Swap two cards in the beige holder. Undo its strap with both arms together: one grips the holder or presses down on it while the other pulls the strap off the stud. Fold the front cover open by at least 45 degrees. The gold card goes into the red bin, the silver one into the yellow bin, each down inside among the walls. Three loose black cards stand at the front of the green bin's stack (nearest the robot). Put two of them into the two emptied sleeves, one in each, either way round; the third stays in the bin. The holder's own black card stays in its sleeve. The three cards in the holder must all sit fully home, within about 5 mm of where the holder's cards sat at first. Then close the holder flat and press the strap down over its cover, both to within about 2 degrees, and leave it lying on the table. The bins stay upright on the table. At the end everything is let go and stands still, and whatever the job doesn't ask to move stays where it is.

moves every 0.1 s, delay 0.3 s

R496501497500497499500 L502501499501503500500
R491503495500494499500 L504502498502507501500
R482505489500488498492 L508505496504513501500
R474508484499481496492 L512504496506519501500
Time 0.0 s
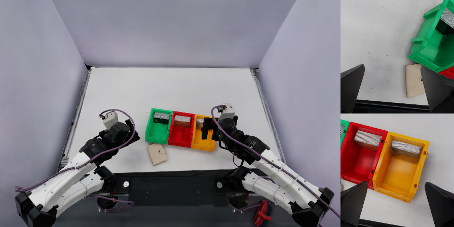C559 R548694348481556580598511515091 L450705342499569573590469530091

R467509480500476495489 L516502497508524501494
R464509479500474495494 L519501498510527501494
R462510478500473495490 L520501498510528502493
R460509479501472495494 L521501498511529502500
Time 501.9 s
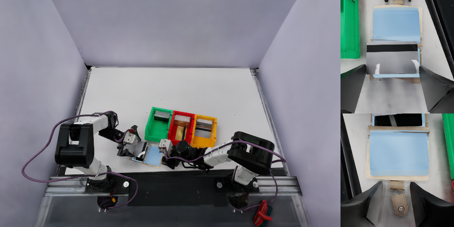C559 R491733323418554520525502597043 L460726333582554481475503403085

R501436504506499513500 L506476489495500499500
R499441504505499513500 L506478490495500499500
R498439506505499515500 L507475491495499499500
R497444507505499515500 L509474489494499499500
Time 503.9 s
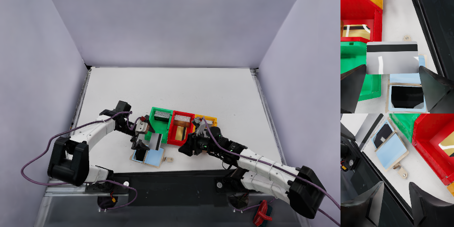C559 R514710330420548536560560553039 L480708336589541482480501402085

R504458512488513521500 L535483503497500485500
R505458512488513521500 L535482503498501485500
R505459513489513520500 L534484503497501485500
R505459513490512520500 L533486502497502486500
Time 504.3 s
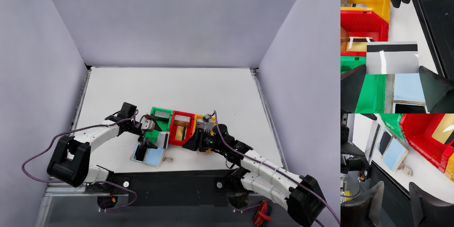C559 R519708332422549540561575526039 L489708338593533484484500401085

R500460511496508517500 L525488500498502489500
R497460510500505516500 L522486499499502490500
R495459510503503514500 L519487498500502491500
R495459512505503514500 L519491496499502492500
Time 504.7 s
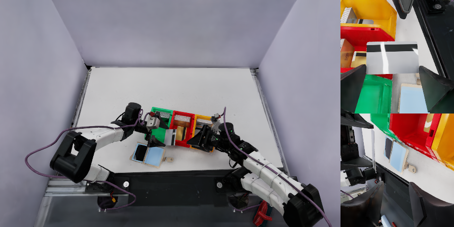C559 R524706334425551542556583498039 L498707341596523486486499401085

R495458513508503513500 L516495495499502494500
R493457513511501512500 L514495496499502494500
R492457512514499511500 L513494497500501495500
R491457513515499510500 L513496497499500495500
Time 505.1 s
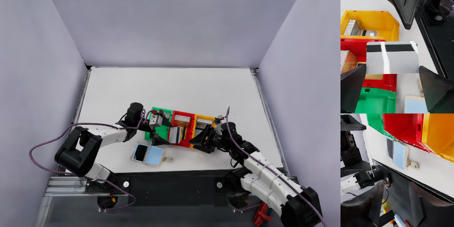C559 R526707334426554541552584484039 L503704342598517486485500401085

R491457513516499510500 L513496496499500495500
R490457514516499510500 L511497496499500496500
R490457514517498510500 L508497496
R491459514516498509500 L506497495
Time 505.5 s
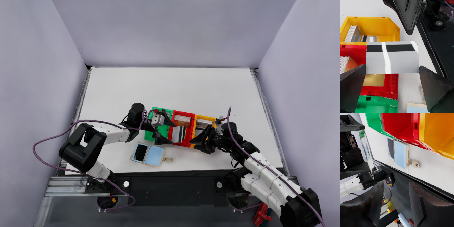C559 R527707334426554541551584480039 L506703343598512485485499401085

R492465513515498508500 L504498495
R494475511512499506500 L504499494
R496485508509500504500 L503500494
R497490506506500502500 L503500494
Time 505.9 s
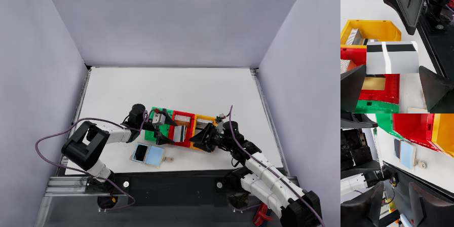C559 R525700335423547543546588486039 L507703343598511486486500401085

R498494504504500502500 L503500494
R499497503 L502501496
L501500499
hold
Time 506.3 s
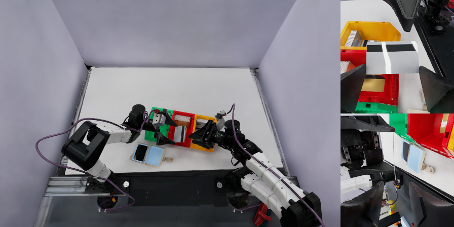C559 R524696337422542546543590492039 L508703342598510485485499401085

R501503499
R501503499
R501503499
R501503499
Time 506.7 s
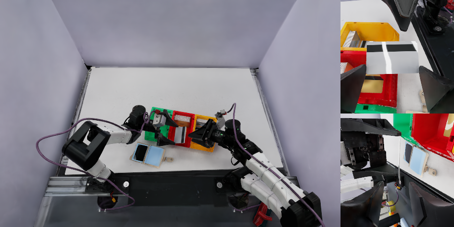C559 R524695337421540547542590494039 L508703342598510485485499401085

R500503499
R500503499
R500503499
R500503499
R500502499
R500502499
R500502499
R501502499
R501502499
R501502499
R500502499
R500502500
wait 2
R505495497 L494498499
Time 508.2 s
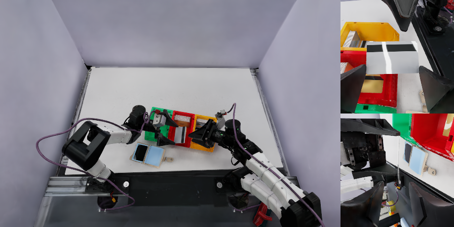C559 R524696337421540546543590493039 L508703342598510485485499401085

R509491494 L489496498
R512489495501499498500 L478492496
R512485496503497498500 L467486495
R509487499505490493495 L458483491
R508493500507484489495 L455483488501504499500
R506498502508479486500 L455487484500505500500
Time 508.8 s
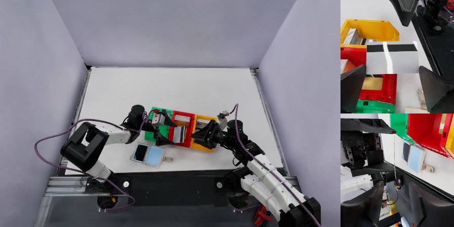C559 R527695337422542547543590492039 L505702342599510487487498401085

R506504503509477484500 L455490482498506501500
R506505502510475483500 L463492482497506500500
R507504502511475483500 L470489483497506499500
R508502502512474483500 L481494481496506498500
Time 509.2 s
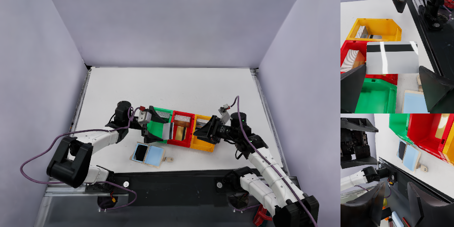C559 R530693339422549539554584503035 L490696343599511490490502401085

R509503502512474484500 L490496481496505497500
R509505502511475483500 L495499483496505497500
R510506502510475483500 L498497488497504496500
R511506503510476483495 L499494492498503496500
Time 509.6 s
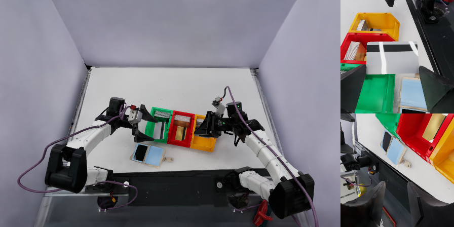C559 R531695343424560526565572523035 L483694341598514488487502401085

R512507505510476482495 L499491495498502495500
R512508504510476481500 L500491497499502495500
R512509503509476480500 L500492499500501496500
R512508502509476480500 L500494500
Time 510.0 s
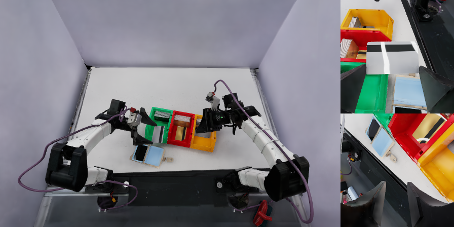C559 R533696346429569516567560544030 L483695339598513485485499401085

R513508503509476479500 L500496501
R514508504509477479500 L500498501
R514508504509477479500
R515508505509477479500
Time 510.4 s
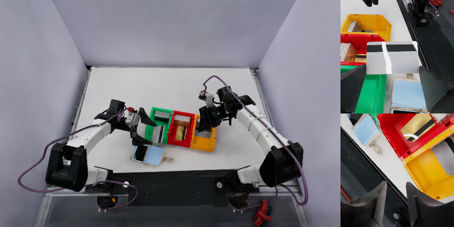C559 R535697348437577509565546561030 L483694338598510484484499401085

R515507505509477479500
R515506506509477479495
R515506506509477479495
R515506506508477479500 L500502500
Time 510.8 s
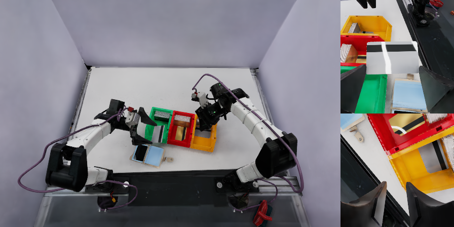C559 R537700351450587505557528577030 L483693338598509484484500401085

R514507506508477479500 L500502500
R514507506508477479500 L500503500
R513507505509477479500 L500503499
R513510506507483483500 L500503499
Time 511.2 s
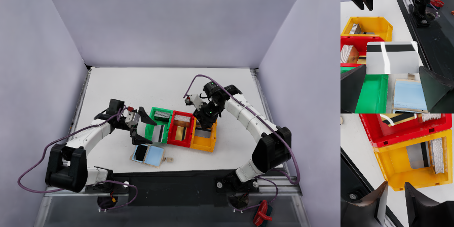C559 R540702354465594504542512590026 L483693338598509484484500401085

R512513507505488487500 L500503499
R511522505502493491500 L500503499
R509530502500496493500 L500503499
R507527501500498495500 L500503499
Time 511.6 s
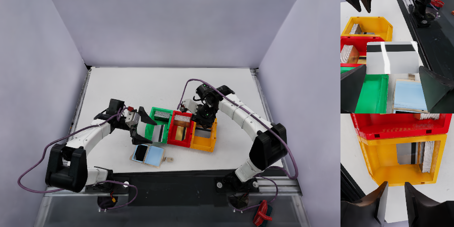C559 R542704356479598507523498597026 L483693339598509484484501401085

R504524502501499497500 L500502499
R502520504
R503521502
R503518502
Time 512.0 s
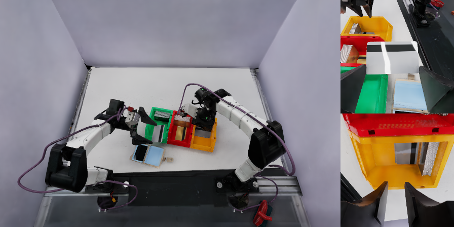C559 R544712356483598505520498598026 L483693338598509484484500401085

R503517502
R503515502
R504514501
R504514499
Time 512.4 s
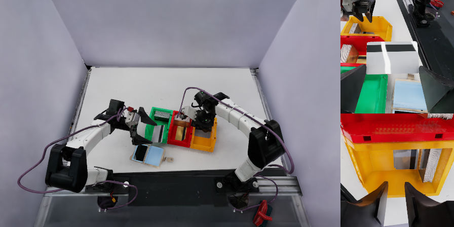C559 R544716357483598506520497598026 L483693338598509484484500401085

R505514499500500497500
R505512499500500497500
R504509499499500497500
R504507499
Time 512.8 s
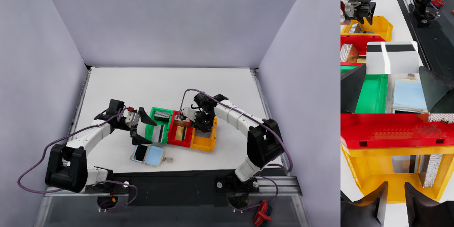C559 R543719357482598507520497598026 L483693338598510485485500401085

R504506499499500497500
R504505499
R505504498
R504503498
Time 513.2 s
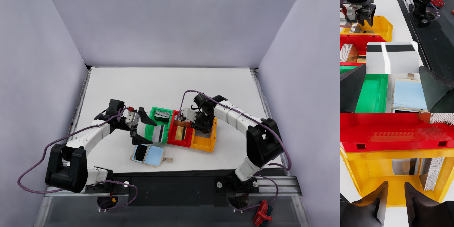C559 R543721357483598507520497598026 L483693338598510485485500401085

R504503498
R502502498
R502501498
hold
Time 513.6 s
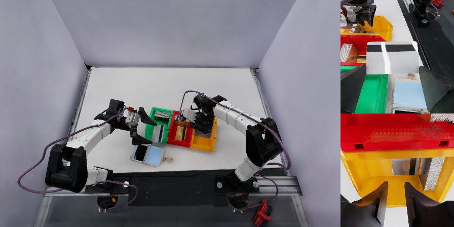C559 R544721357484599507520497598026 L483693338598510485485500401085

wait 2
R499505499501500500500
R499511499
R498517500502500500500
R495518502504500500500
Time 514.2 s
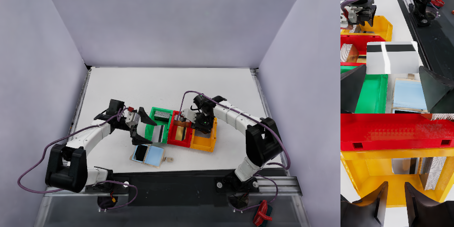C559 R545722357485599506520497598026 L483693338598510485485500401085

R493513505504500501500
R492512505505500501500
R492510506505500502500
R493511505504500501500
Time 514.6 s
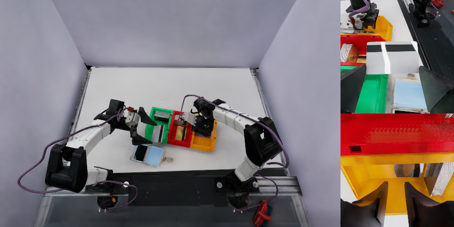C559 R546728355487599506519497598026 L483693338598510485485500401085

R493508504503500501500
R493507505504501501500
R493507504503501501500
R494507503503501501500
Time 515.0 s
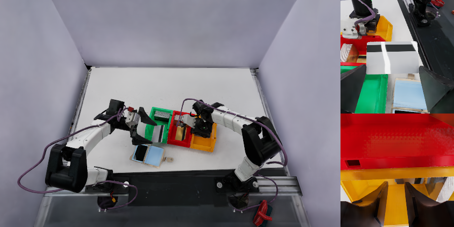C559 R545731355486599508518495598026 L483693338598510485485500401085

R494505504502501501500
R495504503
R495504503
R495504502
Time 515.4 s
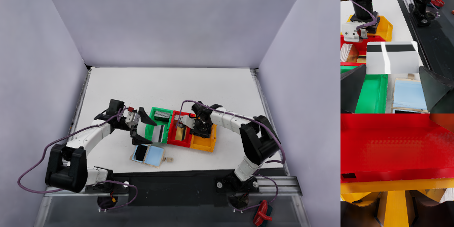C559 R544733356487599509518494598026 L483693338598510485485500401085

R495503501
R496501501
R496500501
R495500501
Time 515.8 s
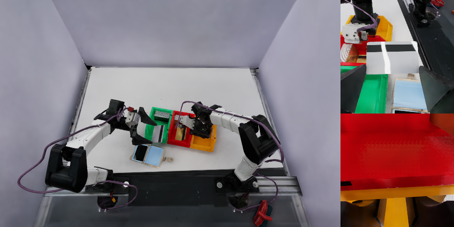C559 R544734356487599509518493598026 L483693338598510485485500401085

R496500501
R496500501
R498500501
R498500501
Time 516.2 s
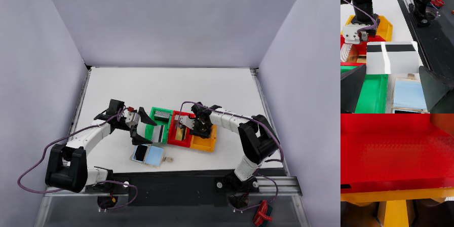C559 R544735356486599510518493598026 L483693338598510485485500401085

R498500501
R498500501
R498500501
R498501501
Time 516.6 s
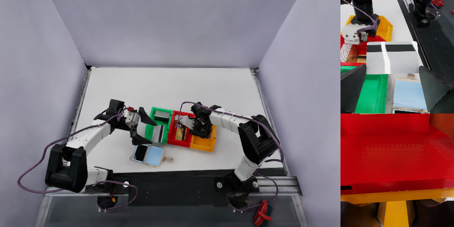C559 R544735356486599510519493598026 L483693338598510485485500401085

R498501501
R498502501
R498502502
R498503502
R498503502
R499504502
R499505502
R498505502
R500500500
hold
R500499500
R501498500
R501498499
R501497499
R502496499
R502495499
R503494499
R503493499
R503494499
R503489499
R503484499
R503480499
R503476499
R502475501501500503500
R501476503502499505500
R500480503503499512500
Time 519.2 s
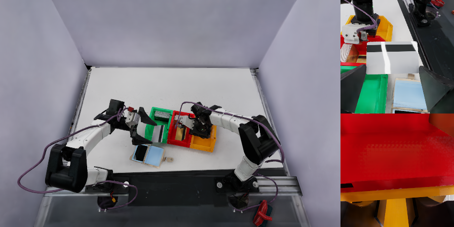C559 R544733356487599510519493598026 L483693338598510485485500401085

R499482504504498519500
R499486502504497524505
R497489503505496527505
R492491505505494524505
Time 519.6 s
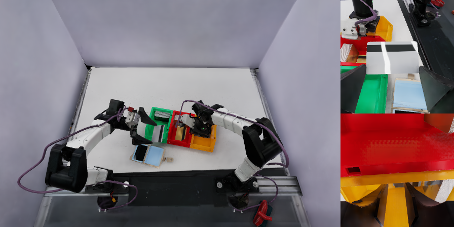C559 R544730356481597512520492598026 L483693338598510485485500401085

R489492506505494521500
R489493506505494515500
R491495505504495511500
R494495504504496508500
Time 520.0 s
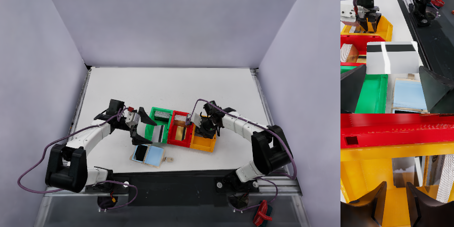C559 R545730356463592514522494597031 L483693338598510485485500401085

R496495505503497506500
R498497503503497505500
R498498503502497504500
R499498502502498504500
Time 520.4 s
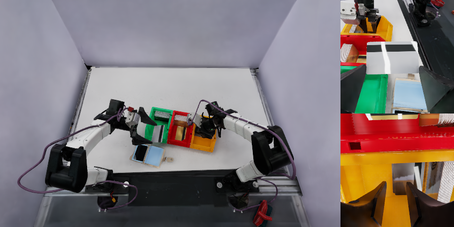C559 R543731356457589515521494598031 L483693338598510485485500401085

R499497502501498504500
R499496502501498504500
R499496501501498504500
R499496501501498504500
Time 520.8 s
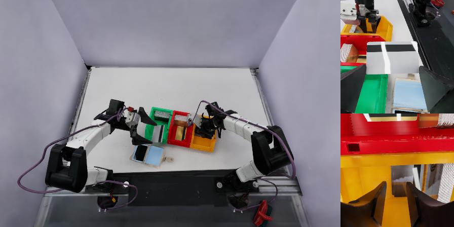C559 R543731357457589516520492598031 L483693338598510485485500401085

R500496501500498503500
R500496501500498503500
R499496500
R499496500
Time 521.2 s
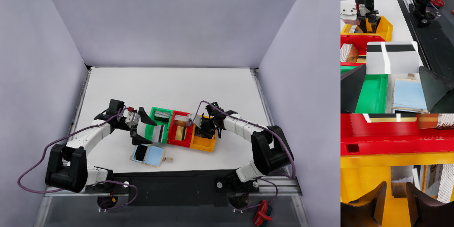C559 R543731357455588516520492598031 L483693338598510485485500401085

R499497500
R500497500
R500497500
R501497500
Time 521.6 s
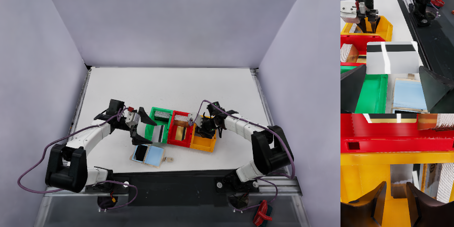C559 R543731357453587515519493598031 L483693338598510485485500401085

R501497501
R500497502
R500498502
R500499502
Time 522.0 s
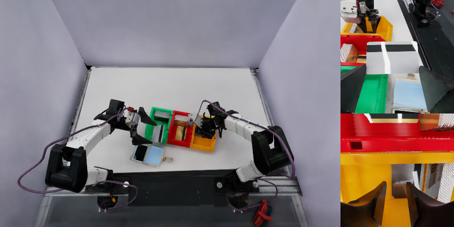C559 R543731357453587515518493598031 L483693338598510485485500401085

R500499502
hold
R500501502
R499503501
